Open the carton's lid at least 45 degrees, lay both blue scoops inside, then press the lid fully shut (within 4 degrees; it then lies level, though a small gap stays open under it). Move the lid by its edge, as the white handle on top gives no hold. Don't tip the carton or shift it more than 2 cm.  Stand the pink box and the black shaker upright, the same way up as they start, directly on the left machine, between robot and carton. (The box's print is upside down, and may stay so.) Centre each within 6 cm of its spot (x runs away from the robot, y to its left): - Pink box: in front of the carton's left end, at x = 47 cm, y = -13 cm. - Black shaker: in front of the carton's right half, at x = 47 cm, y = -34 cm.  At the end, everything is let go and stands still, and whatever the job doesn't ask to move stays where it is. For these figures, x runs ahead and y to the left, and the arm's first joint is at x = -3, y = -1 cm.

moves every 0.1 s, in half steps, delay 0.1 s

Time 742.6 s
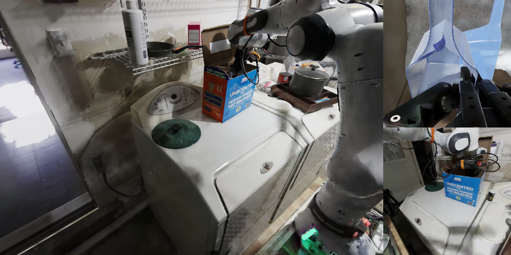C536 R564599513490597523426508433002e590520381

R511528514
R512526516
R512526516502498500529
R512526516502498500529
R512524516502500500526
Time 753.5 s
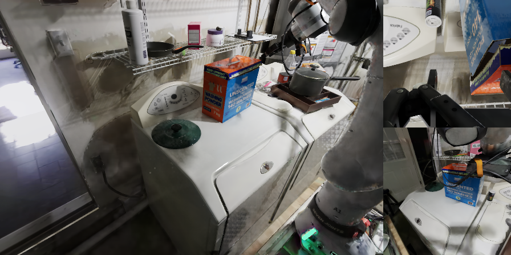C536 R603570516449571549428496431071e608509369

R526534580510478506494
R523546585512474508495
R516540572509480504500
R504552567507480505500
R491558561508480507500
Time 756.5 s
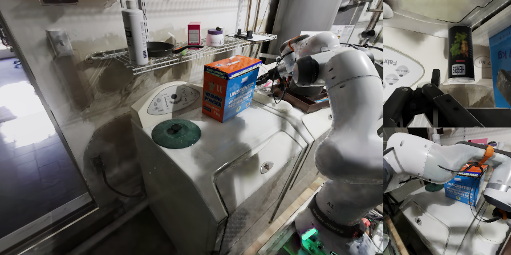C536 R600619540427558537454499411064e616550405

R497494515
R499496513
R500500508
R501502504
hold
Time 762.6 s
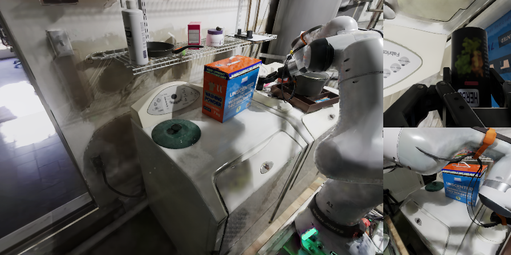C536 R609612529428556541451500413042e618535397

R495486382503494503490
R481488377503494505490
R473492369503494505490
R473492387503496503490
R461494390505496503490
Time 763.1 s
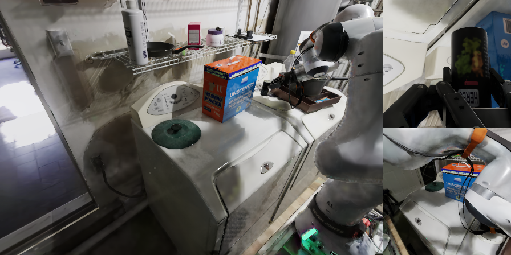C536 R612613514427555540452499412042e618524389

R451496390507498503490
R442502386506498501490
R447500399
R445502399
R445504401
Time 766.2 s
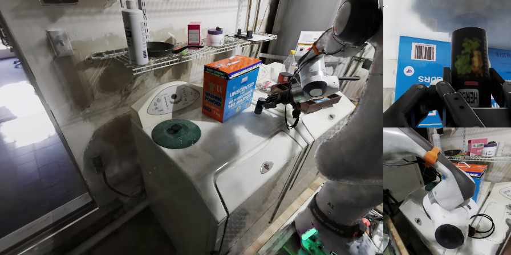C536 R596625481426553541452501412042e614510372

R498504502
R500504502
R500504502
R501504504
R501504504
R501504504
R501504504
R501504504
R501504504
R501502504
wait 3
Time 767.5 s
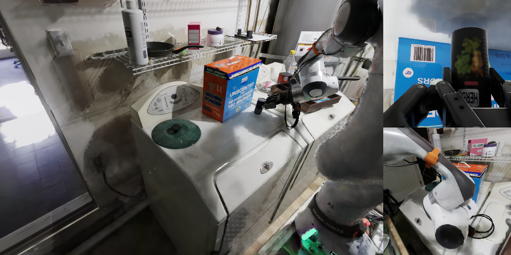C536 R595626481426553541452501412042e614510372

hold
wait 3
R499508496497500497490
R499514496494500493490
R499520494492500490490
R497518495492500490490
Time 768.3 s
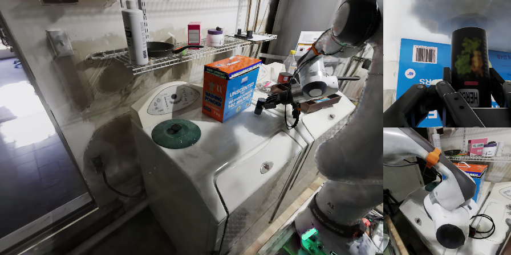C536 R596626481426554541452501412042e614511373

R493518495494500491490
R493518497494500493490
R495522497495500495490
R497518497
R497514497
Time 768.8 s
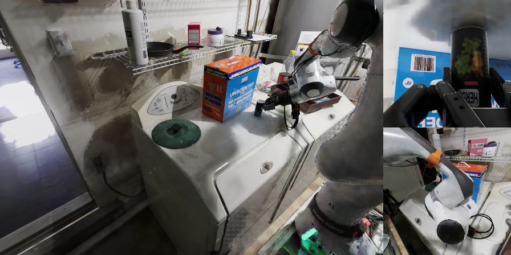C536 R595629481428557540452501412042e613511373

R498508498
R498504500
hold
R498504498499500496526
R498504498500500498526
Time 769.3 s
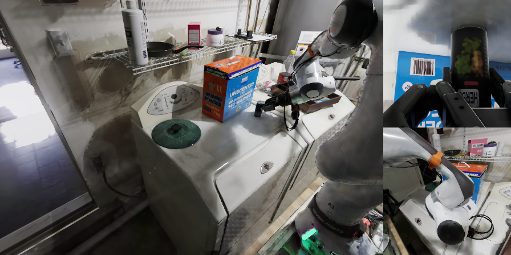C536 R596630481428558539452501412042e613511374

R498504498498500498526
R499502496498500498519
R499502496498500498511
hold
hold
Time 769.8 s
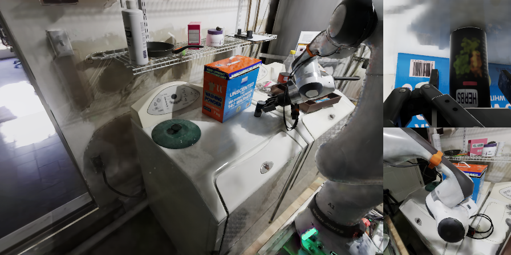C536 R595631481429559539452501412068e612511374

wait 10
R514476491
R527454484
R535422482500502500500
R536396478500506500500
R517368482495512495500
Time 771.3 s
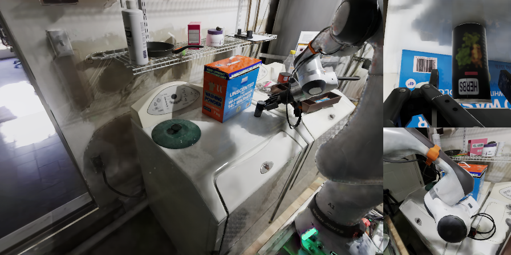C536 R598626480430561538452500412068e613509370

R495350485490518492500
R475340489487524487500
R461338490486526485500
R451344484486526485500
R451352480486528485500
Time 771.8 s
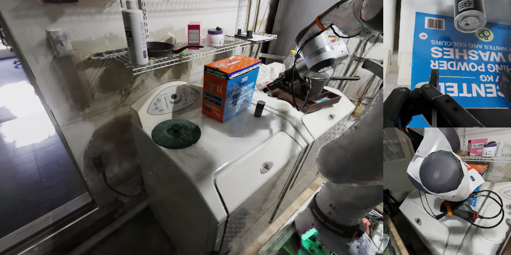C536 R598599482441569541442499419068e612502352

R450362476486528485509
R449366474484528485509
R444370478487528487511
R439370485487528488500
R430376499492530492506
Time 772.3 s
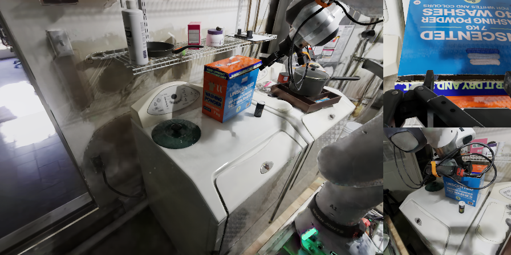C536 R587571479457579544429500430079e611498334

R424384509494530493500
R413398521499530496500
R407410533504530499500
R413430542507528503500
R422448548509526504500
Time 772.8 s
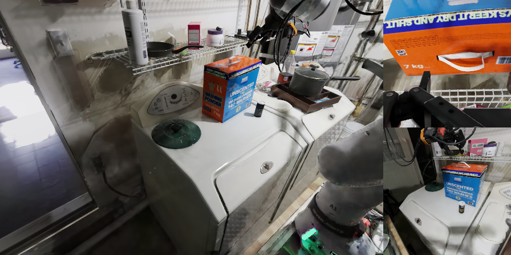C536 R570547480469579553417504445083e609498329

R430464554511524506500
R455484549507518505500
R454486549507516505500
R450482552509518504500
R439472557511520506500
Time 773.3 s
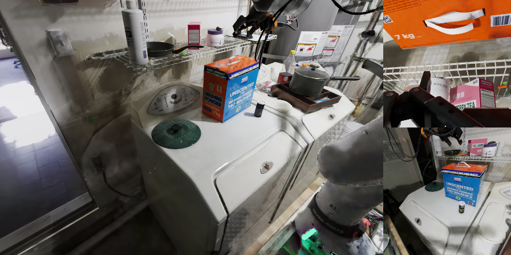C536 R557539485474573563410506456083e606498331

R451482548507516505500
R448482550508516507500
R447482557510518506500
R438476561513520505500
R450486552510516506500
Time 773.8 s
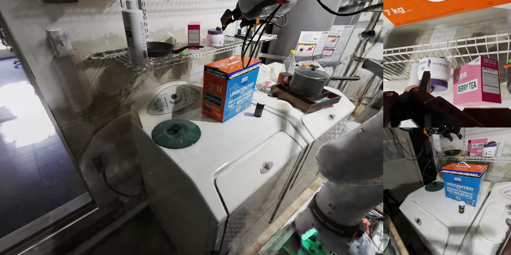C536 R545532491480567572406507467083e603499336

R447490557510516506500
R446490563510518508500
R436488572514522507500
R450496562508516508500
R447502567508518508500
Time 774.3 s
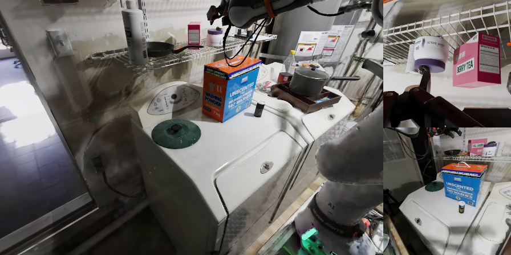C536 R532527497486558580403508478083e600500345

R448504571510522508500
R437504575512526508500
R448508563508520507500
R445512565508522507500
R450514570510524506500
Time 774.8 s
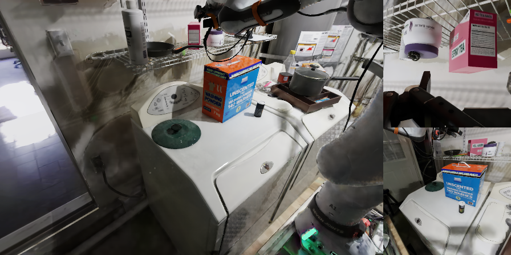C536 R520526504492549587401505488083e597504356

R448516571510524506500
R452520570510522506500
R472520559505516503500
R481518555505516503500
R490516549502516502500
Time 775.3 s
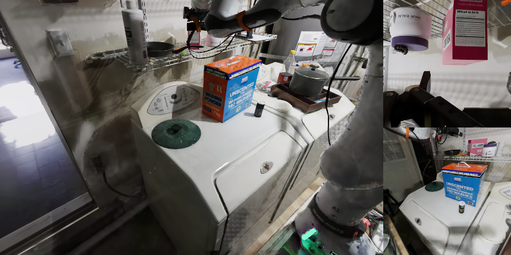C536 R509526511499542591400502498083e591509367

R491516545502516502500
R491518541502514500500
R492520539502512500500
R496522536502512500500
R498522535502512498500
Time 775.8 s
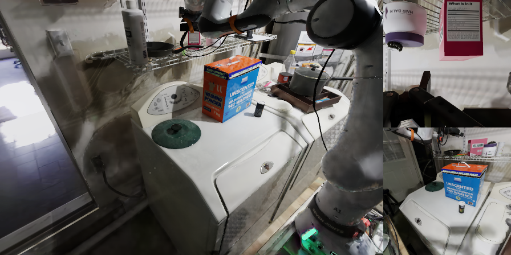C536 R505526515502539592400500503083e587513371

R499522533502512498500
R501522531500512498500
R506522527498510498500
R510522525498510498500
R513520522497508497500
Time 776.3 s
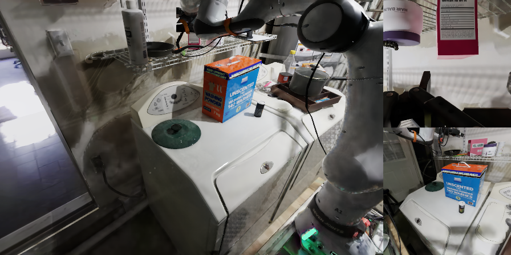C536 R503526517504537593400499505083e584516374

R515522521497508497500
R516522519497508497500
R516524519497508497500
R512520516497506497500
R506514511
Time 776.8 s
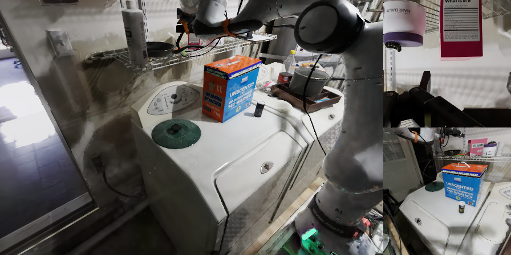C536 R504527519507537593400499508083e583517375

R503506505
hold
R502496498
R501496496
hold
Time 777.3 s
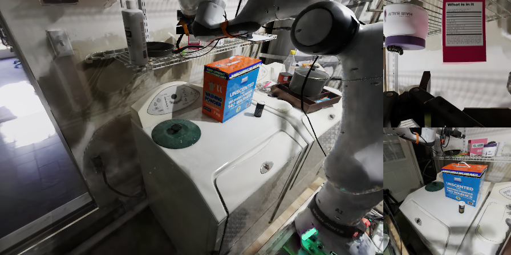C536 R504529520508538592400500509083e582519376

hold
hold
hold
hold
hold
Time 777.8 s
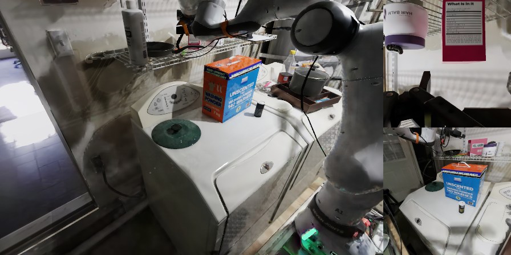C536 R504528520508538592400500509083e582519376

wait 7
R502504498
R502504498
hold
hold
hold
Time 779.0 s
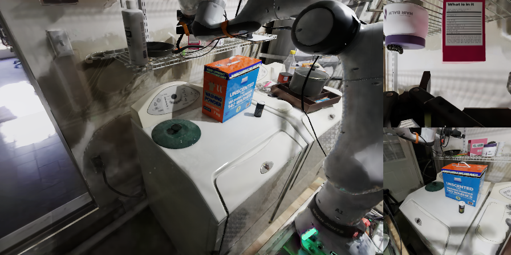C536 R504528519508538592400501509083e583518376

hold
R501514522
R501528543498498500500
R499540562497496503500
R494544575497494503500
R486532567498494502500
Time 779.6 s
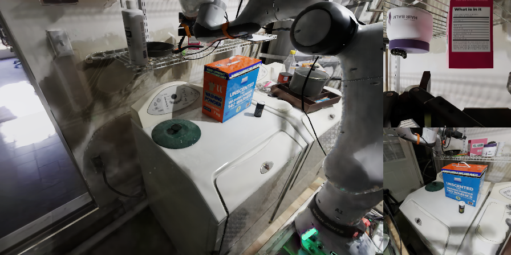C536 R507532522510539592400502510083e583520377

R482522567501494504500
R477514564501494504500
R478508556503494503500
R479506554503494503500
R478506550503494503500
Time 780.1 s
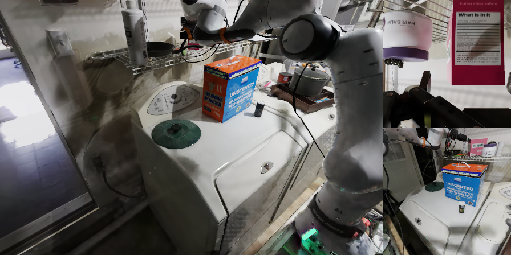C536 R508536530509540591400502509083e581526383

R479506546503496503500
R478504540503496503500
R477506536
R479506535
R481508535
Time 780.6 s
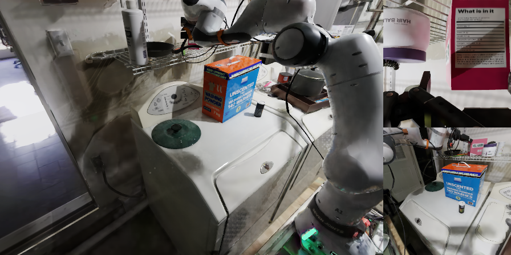C536 R508537535508540591400501509083e579531387

R483508536
R487508532
R486506528
R486506521
R487504517
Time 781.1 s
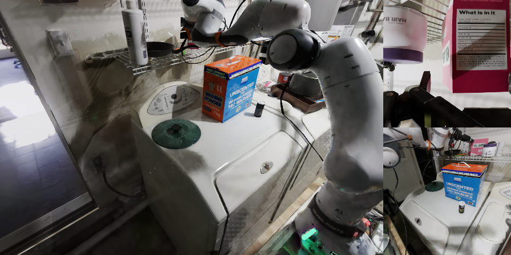C536 R507538538508540591400501508083e577535389

R487504515
R489504515
R491502514
R495494513
R500486510
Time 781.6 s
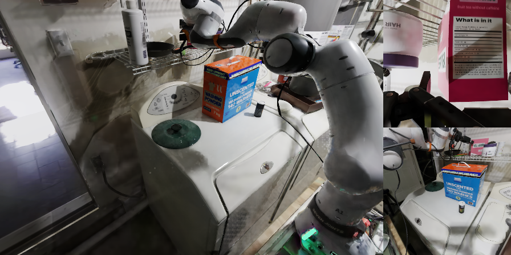C536 R505540539507541591400501507083e576537390

R501482506
R502486502
R502492498
hold
R499502496
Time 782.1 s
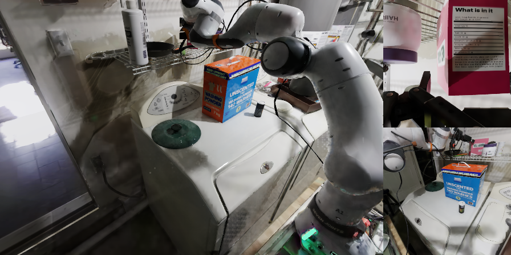C536 R505538540507539592400500507083e575539391

R501502496
R502502498
R502502498
R502502498
R502502498
R502502498
R502502498
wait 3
R502498498
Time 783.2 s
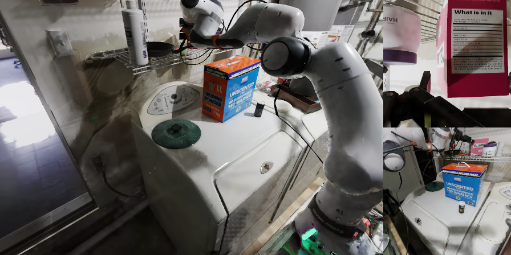C536 R505538540507539592400500507083e575539391

R502498498
R500498502504500499500
R498496509508502500500
R496498509508502500500
R493498514510502500500
R489498517512504499500
R489498517512504499500
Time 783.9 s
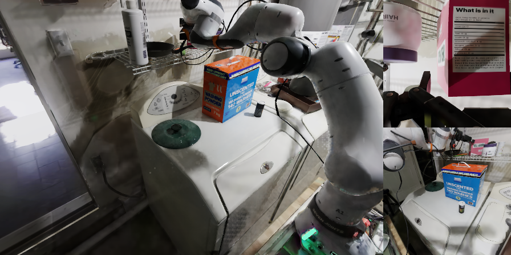C536 R506538541507538592400501507083e575539391

R489498517511502502500
R489498515509502502500
R491496514509502502500
R493494514509502502500
R491496514509502502500
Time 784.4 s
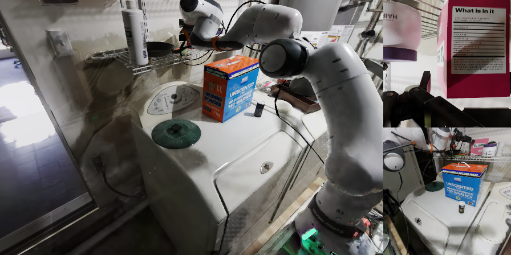C536 R505538541508536593400501508083e574540391

R492496512507500503500
R496490511
R502480508
R507476505
R504480501
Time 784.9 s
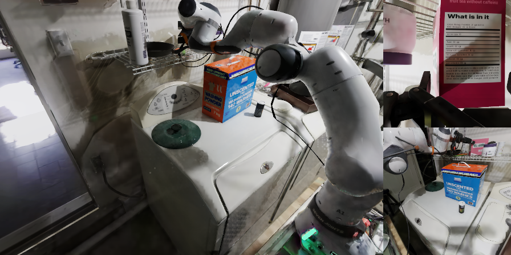C536 R504540543508533594400500508083e573544393

R502490498
hold
R499506496
R500506498
R502506498
R502506498
R502504498
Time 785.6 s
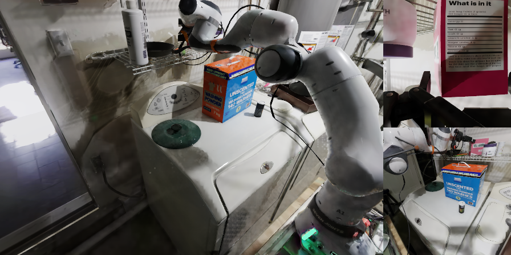C536 R504537543508532594400499508083e572544393

hold
hold
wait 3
R502498498
hold
hold
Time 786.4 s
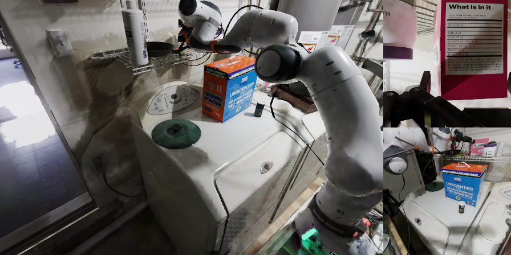C536 R504538543508533594400500508083e573544393

hold
hold
hold
hold
hold
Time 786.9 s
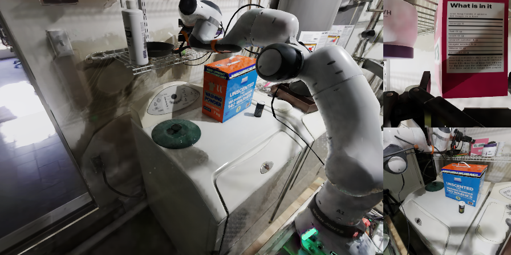C536 R504538543508533594400500508083e573543392

hold
R500500500500500500460
R500500500500500500460
R500500500500500500460
R500500500500500500460
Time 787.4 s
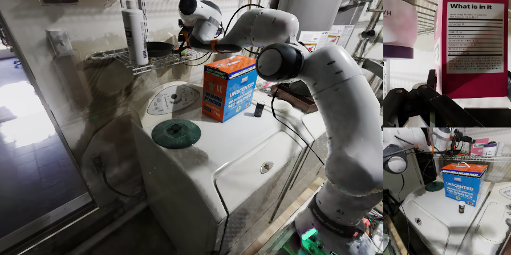C536 R504538543508533594400500508068e573543392

R500500502500502500460
R500500502500502500460
R500500502500502500460
R500500502500502500460
hold
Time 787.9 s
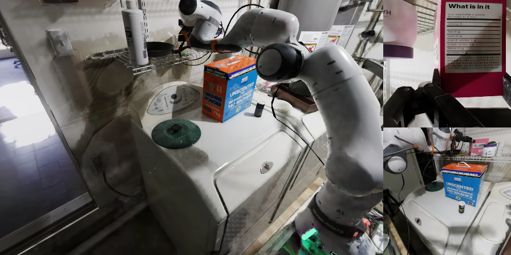C536 R504538543508533594400500508062e573543392

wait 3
R496486491
R490472482
R483456471
R482444463
R481434449
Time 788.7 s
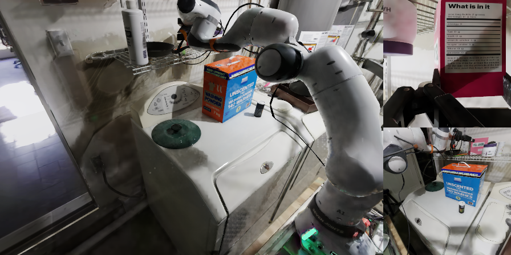C536 R503535541509533594400500509062e572542391

R480430439
R491432422
R504436407
R532452403
R560466401498506500490
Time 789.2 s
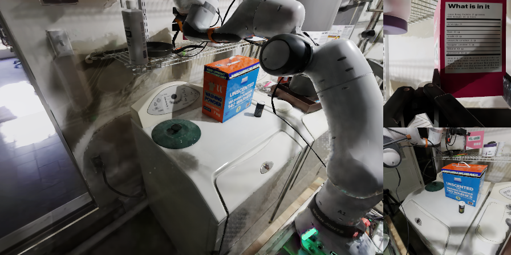C536 R498523531507532595400500508062e572534386

R579482405498508500490
R599494409498510498490
R607500411500510498490
R612504412500510498490
R590506427500508500490
